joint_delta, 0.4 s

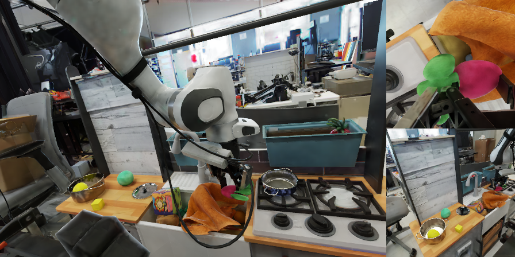R joints -17 60 -6 -88 10 149 -3, 632 -250 63, 2 0 -100, 41 91 1, 53. Camera 184 -382 411, 86 41 -30, 37 -91 -19

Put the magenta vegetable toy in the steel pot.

R508477493467501500501460
